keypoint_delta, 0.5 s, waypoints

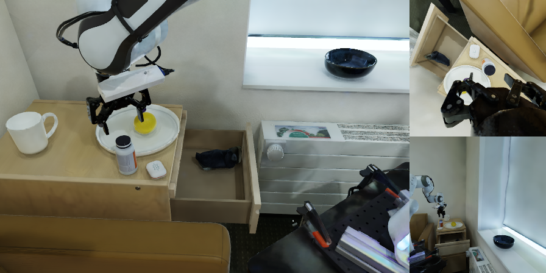R -201 490 631, 1 100 0, -83 1 -56, 85. Camera 829, 0 64 77, 100 0 0

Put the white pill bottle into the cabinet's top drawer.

R491507497501499498499499501
